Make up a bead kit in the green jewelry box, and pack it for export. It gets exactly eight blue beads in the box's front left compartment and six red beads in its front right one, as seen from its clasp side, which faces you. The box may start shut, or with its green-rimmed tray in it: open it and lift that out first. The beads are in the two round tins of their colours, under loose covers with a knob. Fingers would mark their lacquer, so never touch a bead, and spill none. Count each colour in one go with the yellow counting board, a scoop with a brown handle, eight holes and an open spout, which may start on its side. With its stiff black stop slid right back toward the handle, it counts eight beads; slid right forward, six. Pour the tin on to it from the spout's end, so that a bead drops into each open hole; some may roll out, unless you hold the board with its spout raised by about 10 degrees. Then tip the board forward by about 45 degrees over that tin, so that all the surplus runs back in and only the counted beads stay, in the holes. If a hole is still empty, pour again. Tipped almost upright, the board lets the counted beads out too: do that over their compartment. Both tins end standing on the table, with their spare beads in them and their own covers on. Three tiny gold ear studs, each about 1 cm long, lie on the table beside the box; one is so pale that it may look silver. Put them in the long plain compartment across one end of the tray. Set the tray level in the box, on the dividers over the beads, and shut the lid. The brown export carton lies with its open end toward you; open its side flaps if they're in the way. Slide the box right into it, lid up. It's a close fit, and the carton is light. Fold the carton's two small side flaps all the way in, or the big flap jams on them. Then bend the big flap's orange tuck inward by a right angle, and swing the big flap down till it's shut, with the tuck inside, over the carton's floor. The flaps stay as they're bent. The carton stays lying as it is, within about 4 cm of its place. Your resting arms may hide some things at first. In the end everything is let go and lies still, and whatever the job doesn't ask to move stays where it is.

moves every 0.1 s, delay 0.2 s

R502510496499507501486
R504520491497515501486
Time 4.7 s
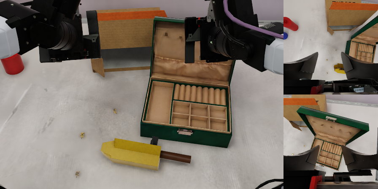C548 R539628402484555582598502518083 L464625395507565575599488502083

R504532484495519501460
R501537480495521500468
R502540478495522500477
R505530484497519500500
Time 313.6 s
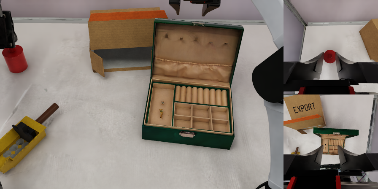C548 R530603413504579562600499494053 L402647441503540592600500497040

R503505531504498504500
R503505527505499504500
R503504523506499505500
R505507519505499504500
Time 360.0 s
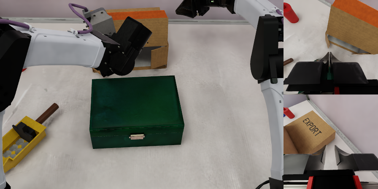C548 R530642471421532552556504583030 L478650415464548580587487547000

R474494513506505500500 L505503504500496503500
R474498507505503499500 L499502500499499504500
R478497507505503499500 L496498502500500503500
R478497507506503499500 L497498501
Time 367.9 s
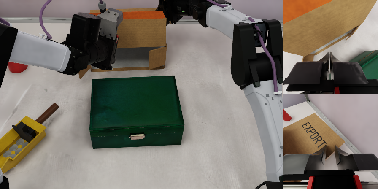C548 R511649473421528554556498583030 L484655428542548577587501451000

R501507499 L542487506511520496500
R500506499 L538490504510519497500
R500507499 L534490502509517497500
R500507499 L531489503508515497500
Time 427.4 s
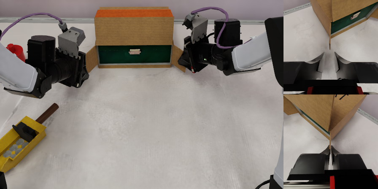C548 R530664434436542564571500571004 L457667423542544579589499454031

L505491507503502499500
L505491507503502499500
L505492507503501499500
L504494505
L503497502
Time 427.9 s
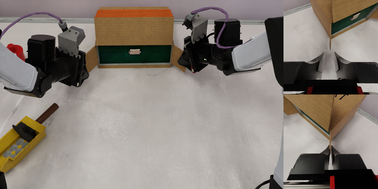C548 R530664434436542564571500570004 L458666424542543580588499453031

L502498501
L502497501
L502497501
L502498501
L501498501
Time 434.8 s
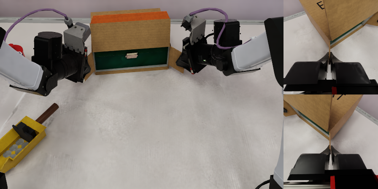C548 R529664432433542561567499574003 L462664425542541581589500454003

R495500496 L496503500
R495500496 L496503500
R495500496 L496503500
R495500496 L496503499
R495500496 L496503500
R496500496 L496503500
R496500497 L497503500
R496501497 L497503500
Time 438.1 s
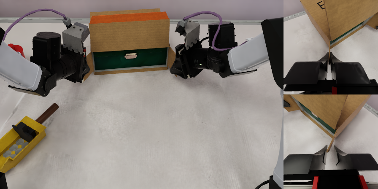C548 R526666428431545557564501577024 L461664425542541581589500454003

R505487501508497501500
R511490493507497500500
R516491485506496499500
R522490483505500499500
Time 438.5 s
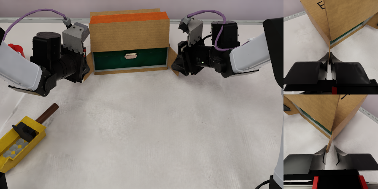C548 R527664430431541559565500576024 L461664425542541581589500454003

R524484485505503500500
R520479483507510502500
R516478480508515503500
R506478471510521505500
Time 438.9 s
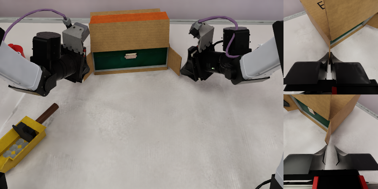C548 R535664425433540563568499573024 L461664425542541581589500454003

R500475468512524507500
R489479471512526508495
R484483477512527508495
R480483492512528509494
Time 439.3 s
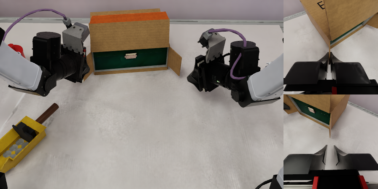C548 R536662412443534575580499560023 L461664425542541581589500454003

R479484501512528509500
R476489511512528509500
R474501515509528508500
R484501515506523505500
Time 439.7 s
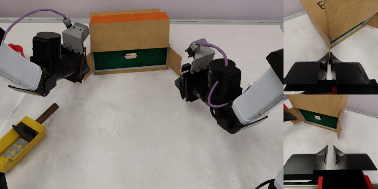C548 R526659408455524586588500547018 L461664425542541581589500454003

R482496522507521505500
R480492525508519505500
R473498526507518504500
R469512522503515500500
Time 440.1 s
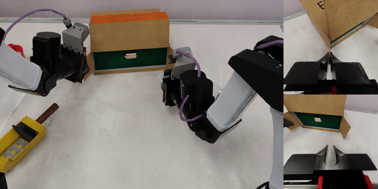C548 R518663411469519593595501531018 L461664425542541581589500454003

R471519520500513497500
R474522522498513495500
R484520515497511495500
R485519513497509494500
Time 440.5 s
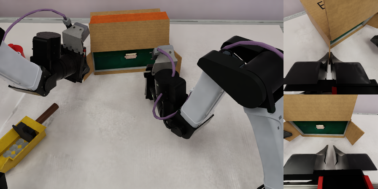C548 R506666420480513597598503520018 L461664425542541581589500454003

R486516511498508495500
R483513514499507495500
R482513511499506495500
R487512506499505495500
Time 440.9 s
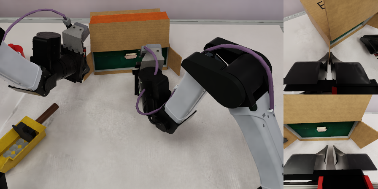C548 R501669425486513598599502513018 L461664425542541581589500454003

R489509503499503496500
R491506502499502496500
R491503502500501496500
R490501503500500497500
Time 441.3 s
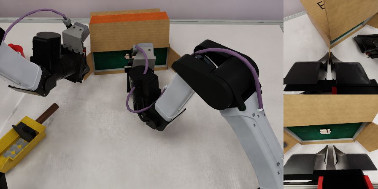C548 R497670428488512599599503512018 L461664425542541581589500454003

R490502502500500497500
R489502502500500497500
R490503501500499497500
R491503500500499496500
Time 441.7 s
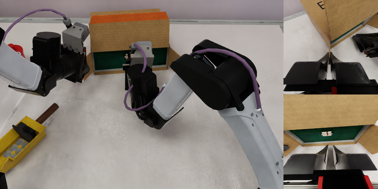C548 R496669430488510599599504512018 L461664425542541581589500454003

R493504498499499496500
R493504498499500496500
R493504498500500496500
R493504498500500496500
R494505497499500496500
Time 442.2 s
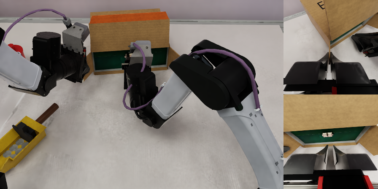C548 R495668430488509599599504512018 L461664425542541581589500454003

R498504497499500496500
R501502499499501497500
R503501501
R503500501
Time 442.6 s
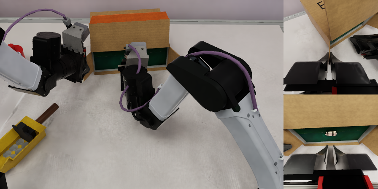C548 R493669429486510599599502514018 L461664425542541581589500454003

R502500501
hold
hold
hold
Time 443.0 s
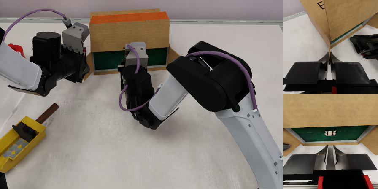C548 R493670429488510599599500512018 L461664425542541581589500454003

hold
R499504503498499499500
R498509506497498498500
R496510511497497498500
R494510514497497498500
R495509517497497499500
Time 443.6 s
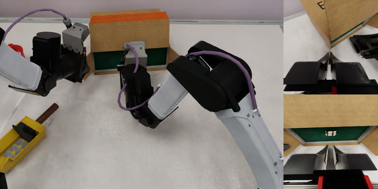C548 R492670430488511599599500512018 L461664425542541581589500454003

R497507519498498499500
R499504518
R500503515
R500505512
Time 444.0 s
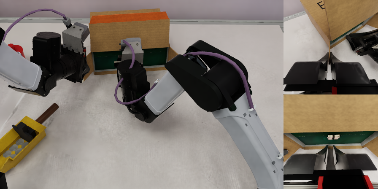C548 R490670435487512598599499513018 L461664425542541581589500454003

R501505512
R501505512
R502505514
R503505515500498500500
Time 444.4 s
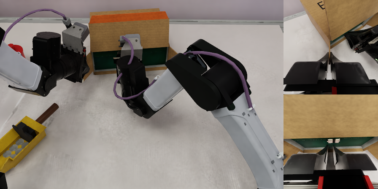C548 R490670437487512598599499513017 L461664425541541582589500455003

R504504516 L502501498
R505501515501500502500 L502501498
R506499514 L503501498
R508498512502501502500 L503501497
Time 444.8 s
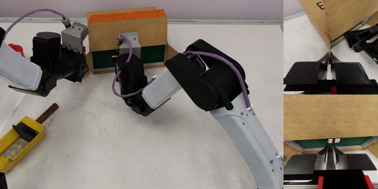C548 R488670439487512598599499514017 L460664426540541582590500457003

R508497511502501503500 L503501497
R509497510502501503500 L503501497
R508497510502501503500 L503501497
R508497510502501503500 L503501497
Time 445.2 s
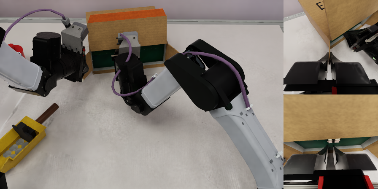C548 R488670440487512598599499514017 L460664426540541582590500457003

R508497510502501503500 L502501498
R508497510502501503500 L502501498
R508497510502501503500 L502501498
R507497509502501502500 L502501498
R507497507 L502501498
R506498504 L502501498
R505498502 L502501498
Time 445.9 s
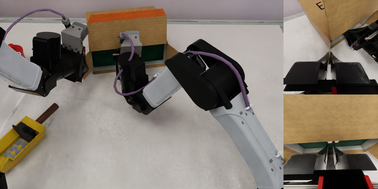C548 R489670442485510598599501515017 L460664426540541582590500457003

R505498502 L502501498
R505498502 L502501498
R505498502 L502501498
R505498502 L502501498
R505498502 L502501498
R505498502 L502501498
R505498502 L502501498
R505498502 L502501498
R505498502 L502501498
R504498502 L502501498
R504498501 L502501498
R504498501 L502501498
R503498501 L502501498
L501501498
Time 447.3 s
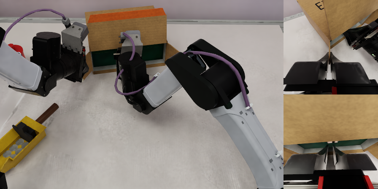C548 R489670442486510598599501514017 L460664426540541582590500456003

hold
R497500498
R496500497
R496500497
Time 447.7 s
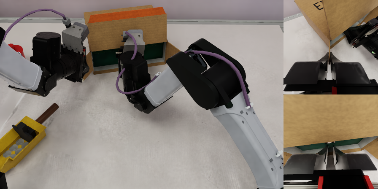C548 R491669443488509599599502512018 L461664425541541582589500455003

R499493491502501502500 L500501499499499501521
R501486485504503505500 L500501499499499501521
R505486471504503506500 L500499500500499500519
R501489454503500505500 L504474517512499497500
R488488456502495504500 L505466523515499496500
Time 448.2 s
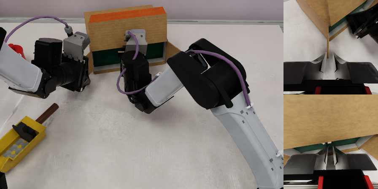C548 R496669443496507600600503504018 L459673419539554575589497455023

R475484452502488505500 L505462520517500496500
R461485447501481505500 L504458517519501495500
R461491448499480503500 L504458517519502495500
R473493451496478500494 L501459509519502496500
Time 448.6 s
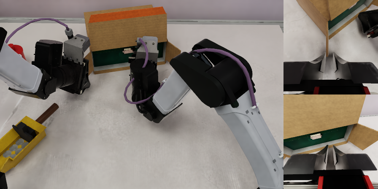C548 R503668436500506600600503499018 L459673419539554575589497455023

R487493456493477498494 L498459504518503496500
R496495457491476496500 L496460501518502496500
R502491463491475497500 L492461502517498495500
R507493468490474496500 L489463504516494495500
